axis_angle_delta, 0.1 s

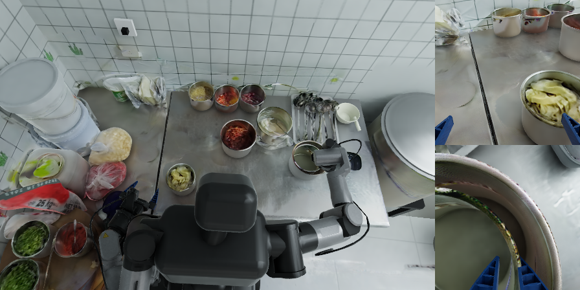R 433 -521 100, 28 -21 -94, -64 -77 -1, 17. L 239 319 203, 92 -26 -30, -28 -96 -2, 101. Camera -102 -18 1311, 46 2 -89, 5 -100 0

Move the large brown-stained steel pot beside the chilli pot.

right position: -0.4 -0.1 -0.4; rotation: 0.01 0.97 -0.25 0.9; gripper: 1.7
